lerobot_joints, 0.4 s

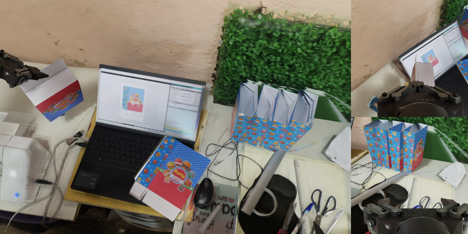R joints -119 68 69 136 27 -28 -27, 302 -335 140, 78 20 -59, 27 -96 3, 103. L joints -137 -19 167 -94 -65 35 51, 477 459 357, 51 -31 -80, -62 -78 -9, 2. Camera 98 55 930, 48 9 -87, 18 -98 0
{"right_j1.pos": -118.7, "right_j2.pos": 68.0, "right_j3.pos": 69.4, "right_j4.pos": 135.6, "right_j5.pos": 26.7, "right_j6.pos": -28.4, "right_j7.pos": -27.0, "right_grip.pos": 100, "left_j1.pos": -137.4, "left_j2.pos": -19.1, "left_j3.pos": 166.7, "left_j4.pos": -93.8, "left_j5.pos": -65.4, "left_j6.pos": 35.2, "left_j7.pos": 51.5, "left_grip.pos": 2}

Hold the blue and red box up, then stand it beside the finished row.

{"right_j1.pos": -117.0, "right_j2.pos": 64.0, "right_j3.pos": 64.4, "right_j4.pos": 128.1, "right_j5.pos": 30.1, "right_j6.pos": -10.6, "right_j7.pos": -33.5, "right_grip.pos": 100, "left_j1.pos": -126.3, "left_j2.pos": -21.2, "left_j3.pos": 154.7, "left_j4.pos": -100.4, "left_j5.pos": -64.2, "left_j6.pos": 25.0, "left_j7.pos": 58.9, "left_grip.pos": 0}
